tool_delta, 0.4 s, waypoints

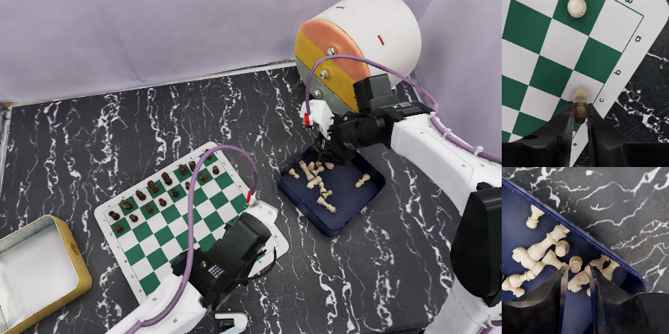R 168 693 337, -60 78 17, 25 -2 97, 22. L -23 710 97, 22 90 38, 87 -1 -49, 14. Camera 754, 0 92 40, 100 0 0

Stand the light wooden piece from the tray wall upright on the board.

R486497515502499502497 L498500506500501500486
